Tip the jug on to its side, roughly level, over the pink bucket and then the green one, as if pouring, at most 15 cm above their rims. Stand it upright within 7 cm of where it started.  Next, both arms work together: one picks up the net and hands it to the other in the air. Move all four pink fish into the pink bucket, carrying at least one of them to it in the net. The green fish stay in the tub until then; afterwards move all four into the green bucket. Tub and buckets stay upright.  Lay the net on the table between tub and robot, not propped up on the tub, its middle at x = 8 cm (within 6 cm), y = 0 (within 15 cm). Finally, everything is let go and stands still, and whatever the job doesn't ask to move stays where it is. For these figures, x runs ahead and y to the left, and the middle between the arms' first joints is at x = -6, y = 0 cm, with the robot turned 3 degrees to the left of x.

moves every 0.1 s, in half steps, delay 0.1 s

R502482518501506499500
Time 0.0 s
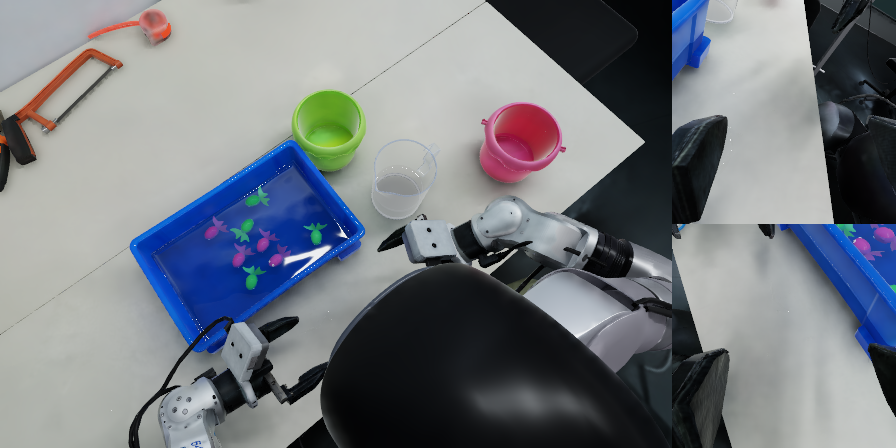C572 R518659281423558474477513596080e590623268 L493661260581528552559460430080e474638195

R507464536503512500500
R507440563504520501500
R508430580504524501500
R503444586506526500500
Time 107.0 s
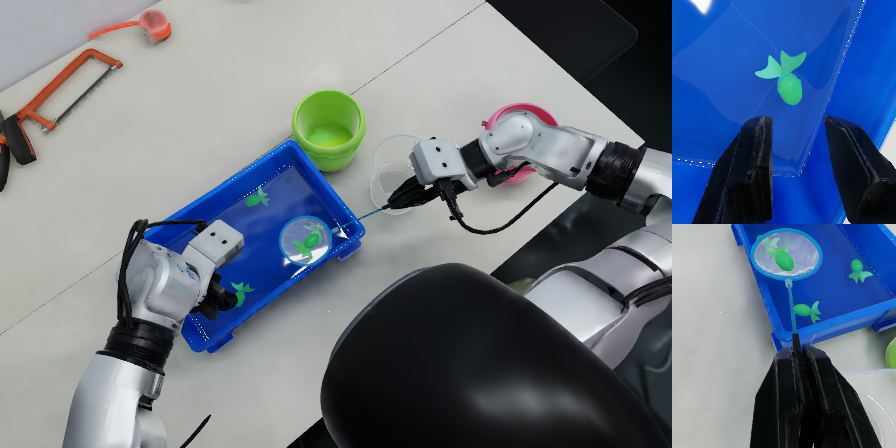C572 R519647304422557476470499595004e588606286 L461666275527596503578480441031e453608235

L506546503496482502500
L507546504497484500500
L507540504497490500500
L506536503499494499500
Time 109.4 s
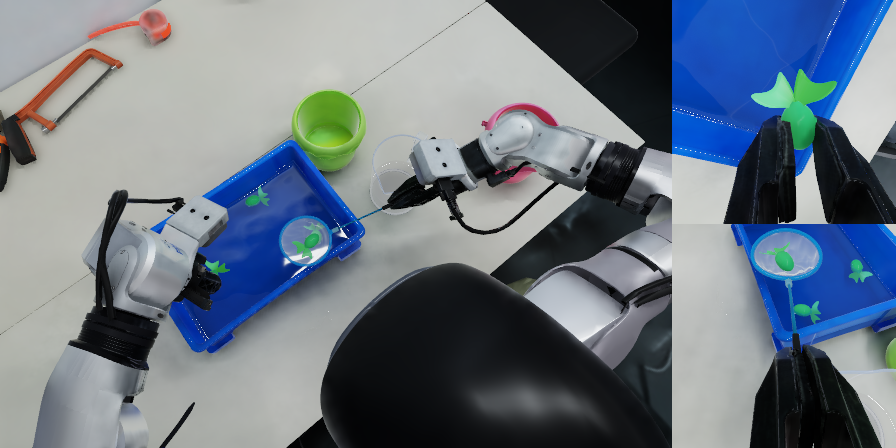C572 R519647304422557475470499595004e588606286 L461649276525597504584481449014e453598236

L500500497
hold
hold
L515500511501506499500
L534500522503514497500
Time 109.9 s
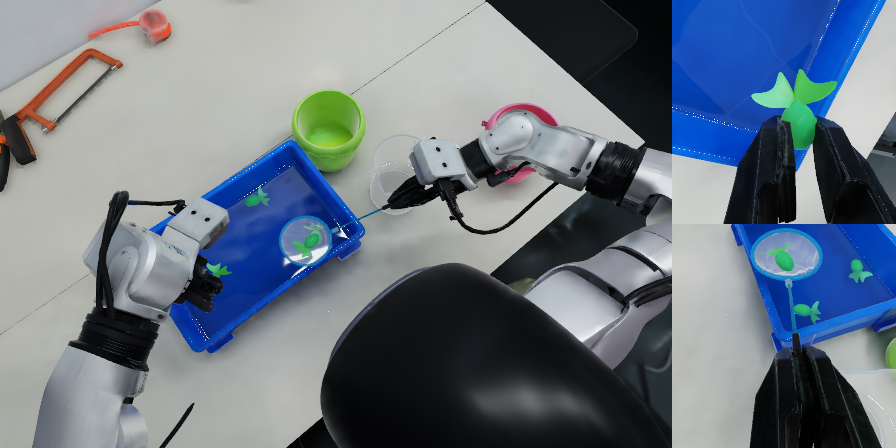C572 R519647304422557475470499595004e588606286 L461649275525597503584479449014e453598236

L553498537504524498500
L560496547508528500500
L549496539507522501500
L549498539507522501500
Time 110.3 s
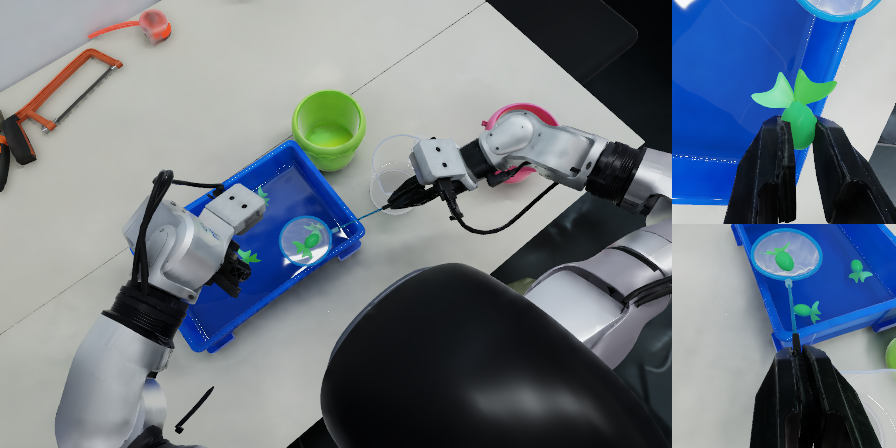C572 R519647304422557475470499595004e588606286 L471650281528596500575478437014e456599242

L545496540509522502500
L543496539509520502500
L531500531509514502500
L527504527506512503500
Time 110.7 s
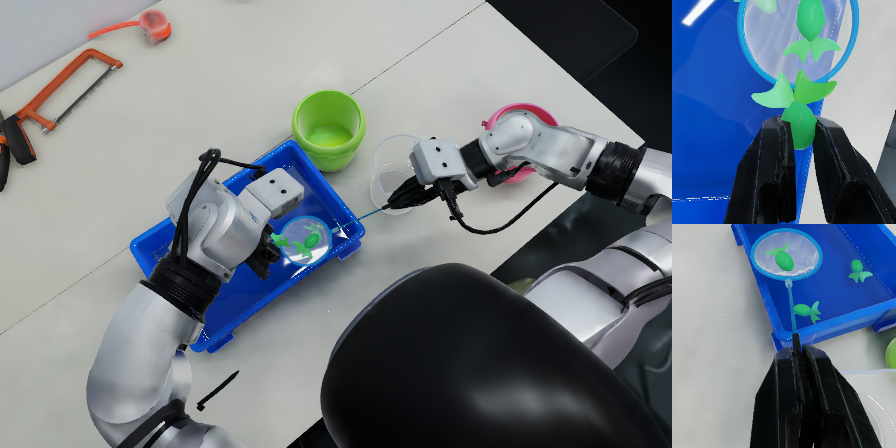C572 R519647304422557475470499595004e588606286 L480650286528596499566480428014e461599248

L521504524506510503500
L515502522506508503500
L509506517506506503500
L506508514
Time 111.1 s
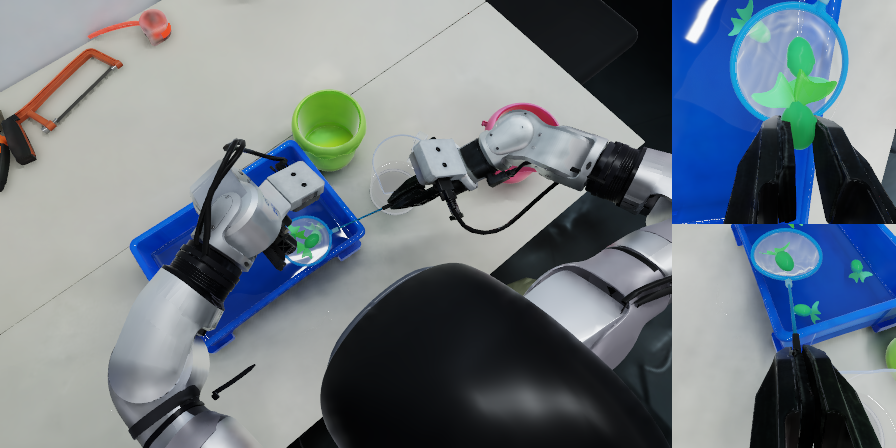C572 R519647304422557475470499595004e588606286 L484651290529596499562481423014e464600251

L505510512
L506512511
L505512510
L503510508
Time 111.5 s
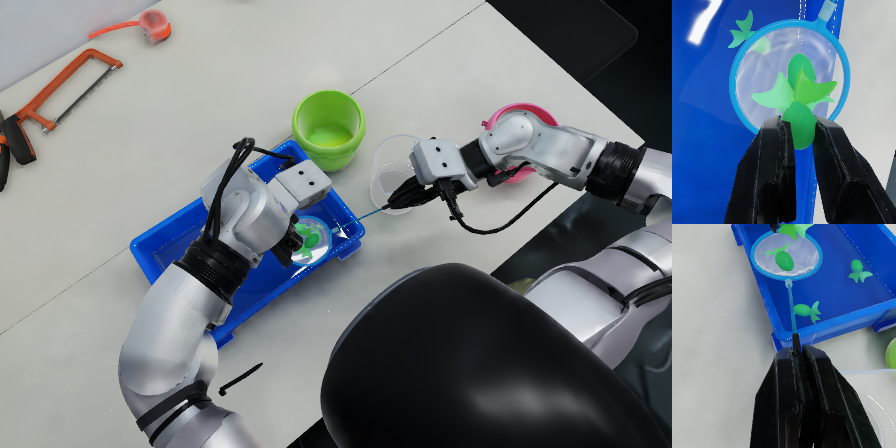C572 R519647304422557475470499595004e588606286 L486653291529596499561481423014e465601252

L500506508
L500502506
L499502504501502501514
L497500503501502501512
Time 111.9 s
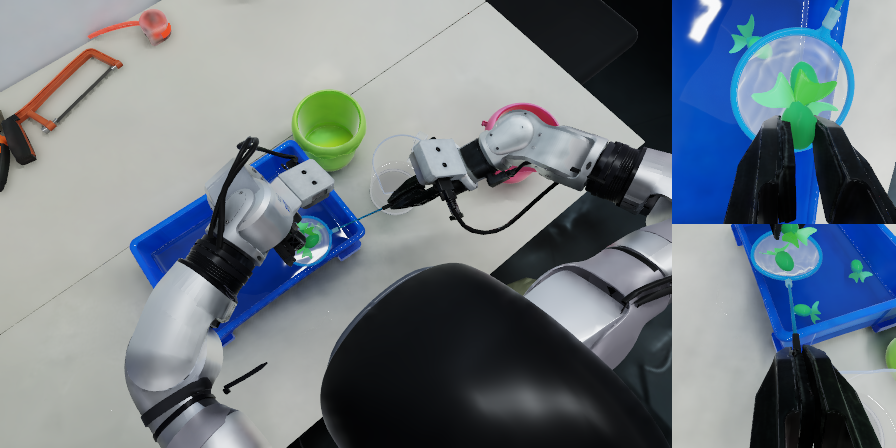C572 R519647304422557475470499595004e588606286 L487653292529596500561482423016e466602253

L497500503501502501507
L497500503
L497500503
hold
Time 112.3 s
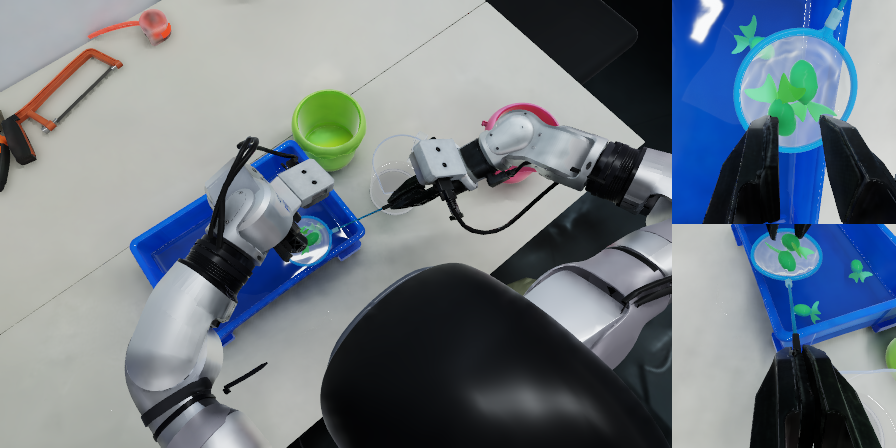C572 R519647304422557475470499595004e588606286 L486654292528596500560483422025e466602253

hold
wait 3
L500474500500500500506
L500448500500500500506
R500498508500502500497 L475454488501492501500
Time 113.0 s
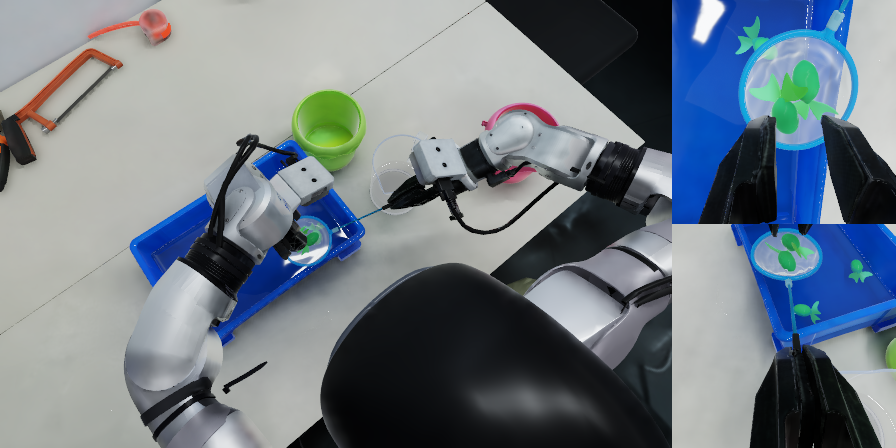C572 R519647304422557475470499595004e588606287 L486651293527596501560484422029e465601252

R499496516500506500497 L454476477504484498500
R500494530500512500497 L436488469507478498500
R498490538500518500497 L435490468510478498500
R497488545500520500497 L435488471511478499500
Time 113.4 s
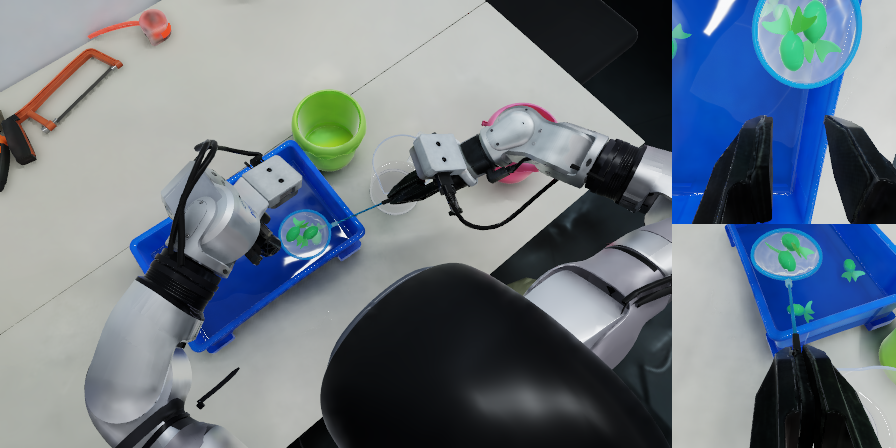C572 R518646307421557478473499596004e588606287 L476646289525596507568487428031e460597247

R495488550500522500497 L435488471511480499500
R497488554500524500497 L432488471511480499500
R497490554499524499497 L435488474510480498500
R499494555499524499497 L435488474511480499500
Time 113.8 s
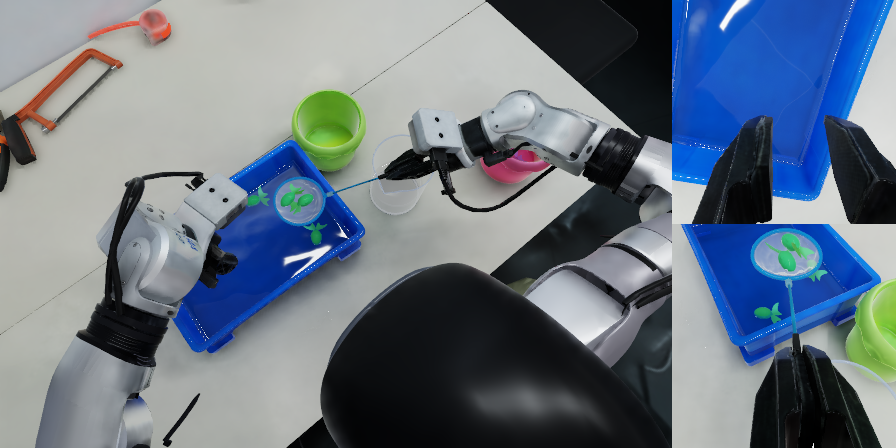C572 R517644315419557488485498599004e586605289 L463645283523596516578492438031e453597236

R497498557497524497497 L434488475511480499500
R499502555497524497497 L431488472513480498500
R508502553497524494497 L431488475513480498500
R517500553497522492497 L428488475514478499500
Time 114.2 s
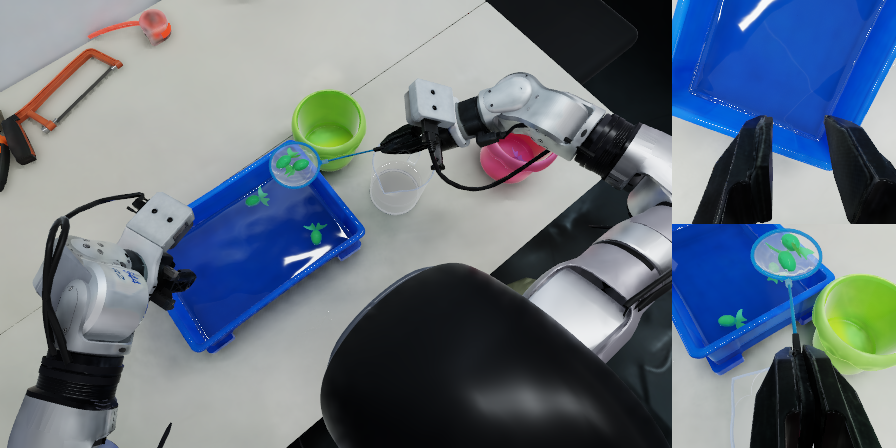C572 R516642324418557499497498600004e584605291 L450643278519595525586496448031e450597227

R521496554498520490497 L425486475513478501500
R528490555498518490497 L422486473511478502500
R538490550496516486497 L424486474513478501500
R541488550498514485497 L424488471513476501500
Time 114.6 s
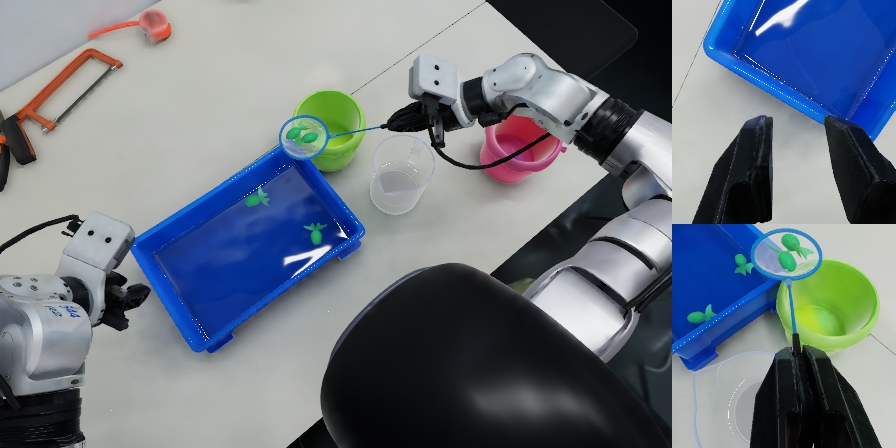C572 R520641332422562507507499600004e582604293 L437641274514593534592500460031e449597220

R527490535498510490497 L448490483510484501500
R523496526498508493497 L457492485507488501500
R518498519500506494497 L458492484506488500500
R517496520501506493497 L455494481506486500500
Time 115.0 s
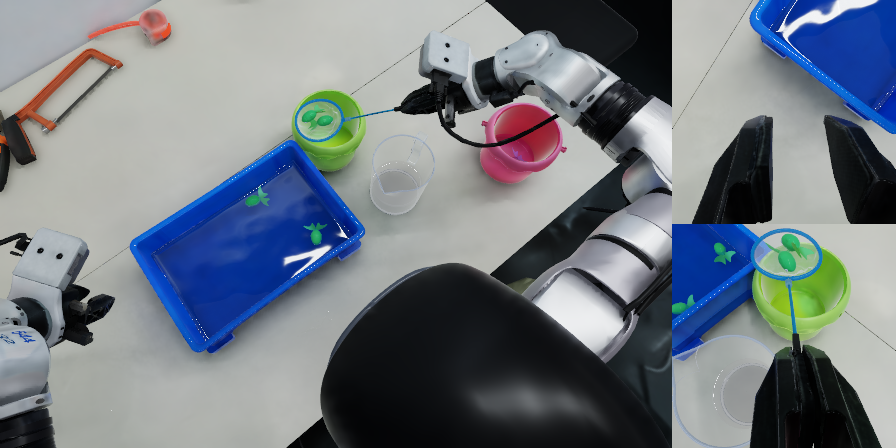C572 R524640338425566509512500599004e581601294 L428640271510591540595503469031e449597218

R514496518503506494497 L461494484506488500500
R513498515503504494497 L468496485506490500500
R512496514501504496497 L474496487504490501500
R509498511 L484498491503494500500
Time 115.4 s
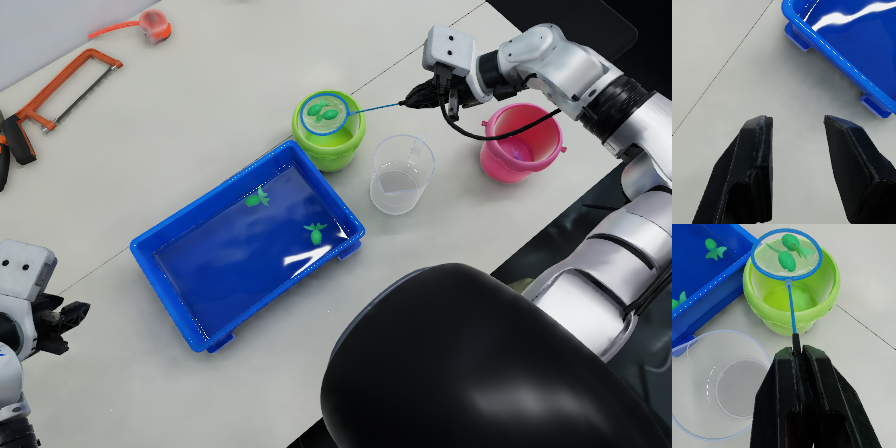C572 R525639340427567511515500599004e581601295 L422639268507590543597504476031e449597217

R506498508 L485498492503494500500
R505498507 L484498491
R505498507 L484498491503494500500
R505498507 L482498490503494500500
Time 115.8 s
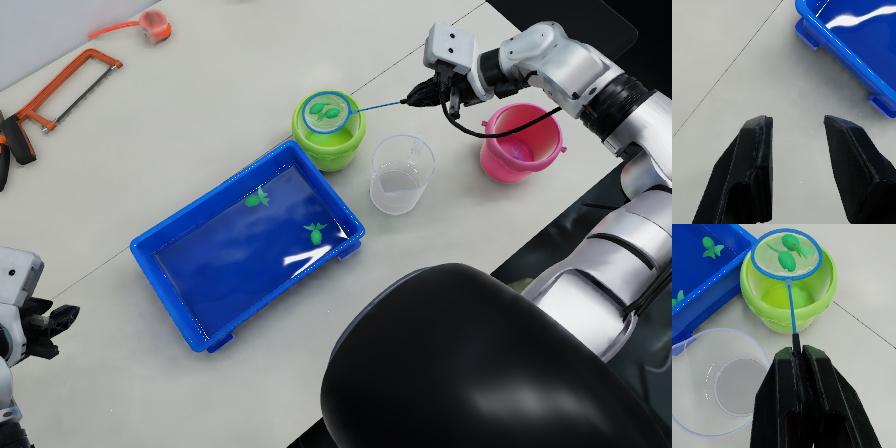C572 R526639340427568511515500599004e580601295 L419639267505589544598505479031e449597217

R504498504 L487498494
L491500495
L496502496
L500500497
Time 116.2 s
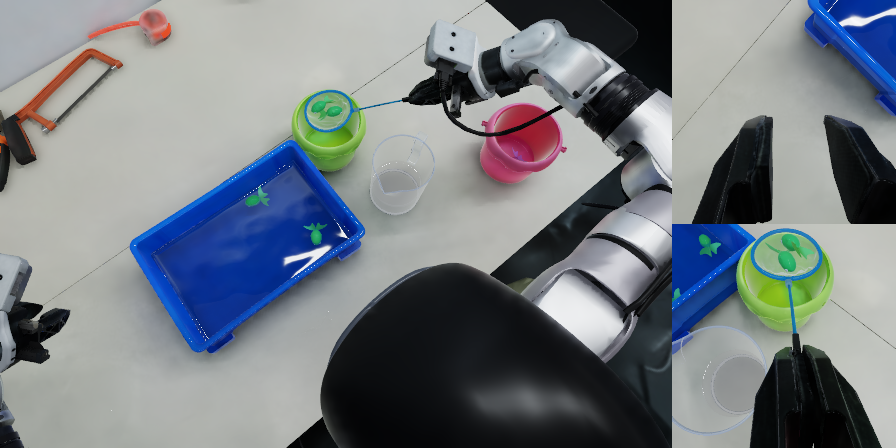C572 R526639341428568512516499599004e580600295 L417638267504589545598506481031e449597217

hold
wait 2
R496504502500498494497
R492508503502498489497
R487518502503496481497
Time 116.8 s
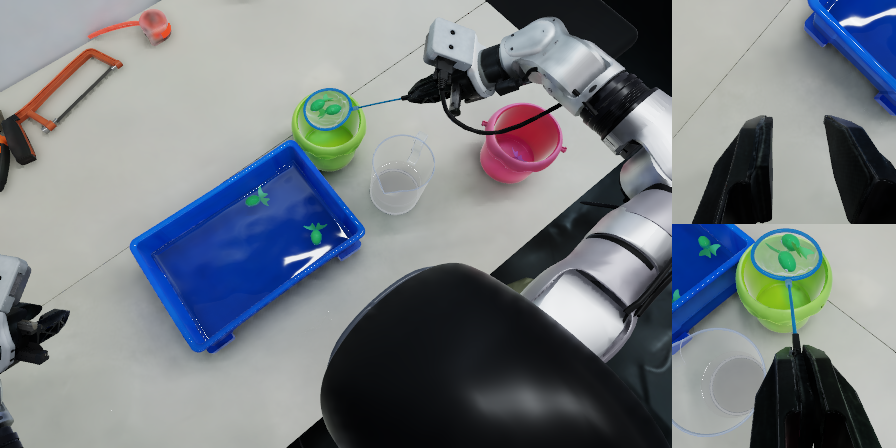C572 R525638341428569512515498599004e580600296 L417638266504589545598506481031e449597217

R489530501502496474497
R486532501504492471497
R489538498504490471497
R496536496510486474497
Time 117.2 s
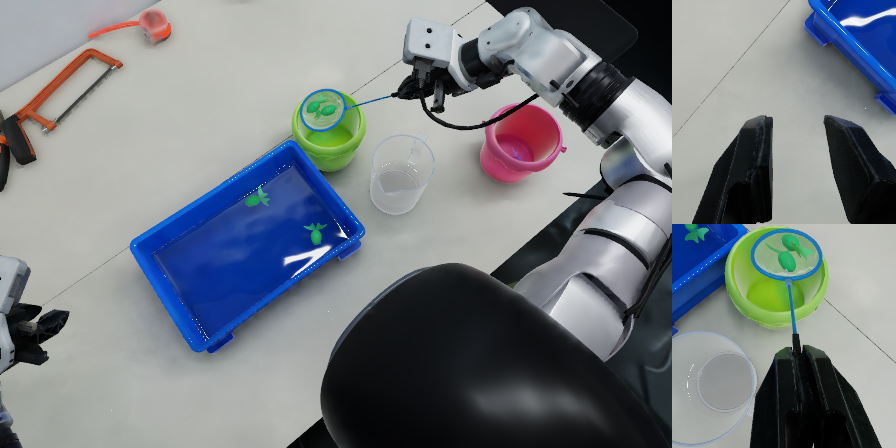C572 R522640343437576513512492599004e576601299 L417638266504589545598506481031e449597217

R494530497517480478497
R494522500526474483497
R490516502531468487497
R492512500532466488497
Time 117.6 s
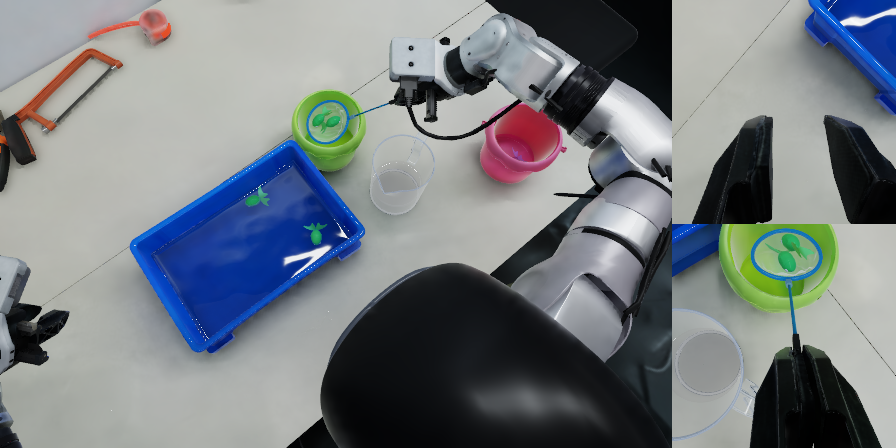C572 R522644343445582515499481598004e574602300 L416638266504589545598506481031e449597217

R492510500533466490497
R492508500534464493497
R492504503534464493497
R493502502535464494497
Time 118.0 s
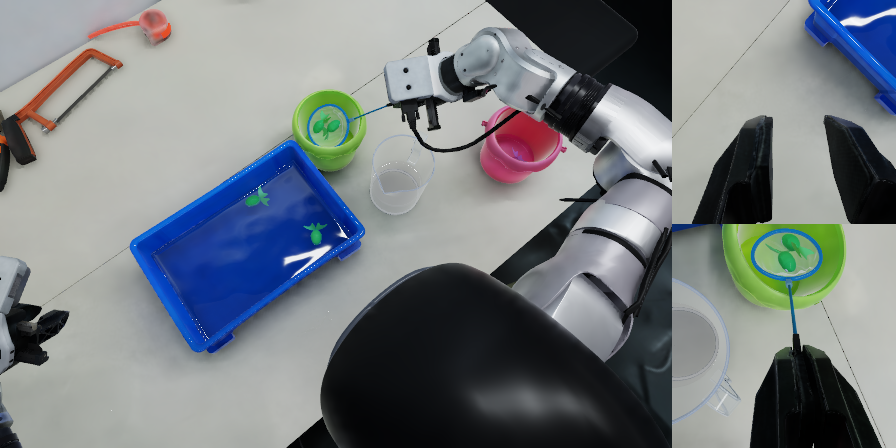C572 R521646344446582520478464591004e575602299 L416638266504589545598506481031e449597217

R494502503535466494497
R496502502534464495497
R493500502534464495497
R496500502534464495497
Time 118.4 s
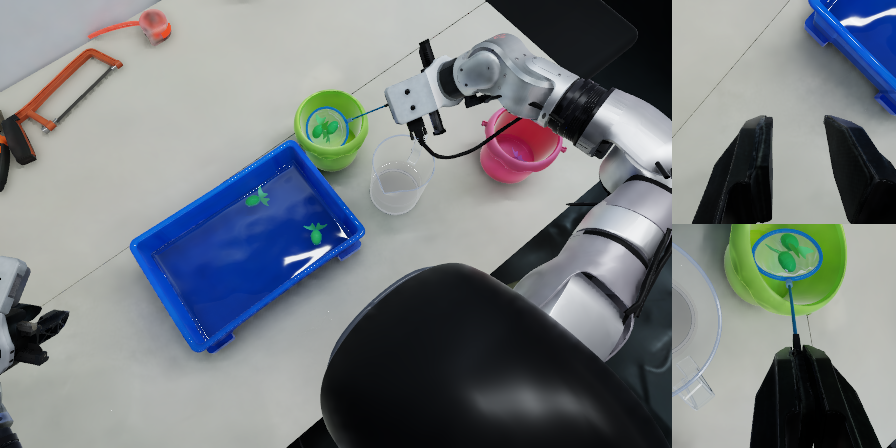C572 R521646344444579525460448575004e576602298 L416638266504589545598506481031e449597217

R496500502534466495497
R496502502532466497497
R496502502534466495497
R494502500532464494497
